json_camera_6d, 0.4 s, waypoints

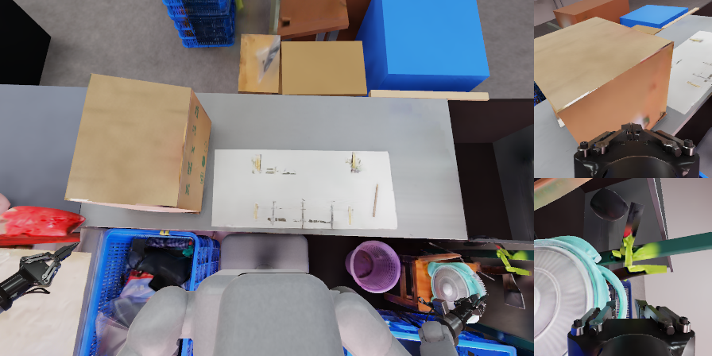R 824 448 1062, 86 -30 40, 35 -22 -91, 25. L -514 178 754, 50 -50 71, 72 69 -2, 0. Camera 1081, -1 -24 -97
{"right": {"position": [0.824, 0.448, 1.062], "rotation": [-0.365, -0.928, 0.080, 0.348, -0.215, -0.912], "gripper": 0.025}, "left": {"position": [-0.514, 0.178, 0.754], "rotation": [0.481, -0.519, -0.706, 0.721, 0.692, -0.018], "gripper": 0.000}}

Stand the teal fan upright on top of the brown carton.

{"right": {"position": [0.826, 0.447, 1.063], "rotation": [-0.365, -0.928, 0.078, 0.350, -0.214, -0.912], "gripper": 0.021}, "left": {"position": [-0.515, 0.179, 0.755], "rotation": [0.481, -0.521, -0.706, 0.722, 0.692, -0.019], "gripper": 0.000}}
